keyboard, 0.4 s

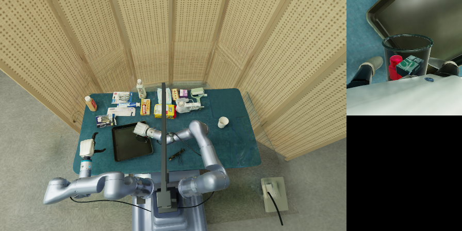R -196 1194 472, 2 100 5, -94 1 34, 81, tips 1 79 140, -6 149 146, -16 79 90, -33 76 77, -52 81 74. L -464 1120 393, 46 61 64, -40 -51 76, 103, tips 3 53 158, 8 145 159, 23 70 97, 37 78 83, 50 83 70. Camera 1333, 1 88 47, 100 -2 0

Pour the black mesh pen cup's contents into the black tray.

R> a26 f14 s13 i11 q12 l3 x46
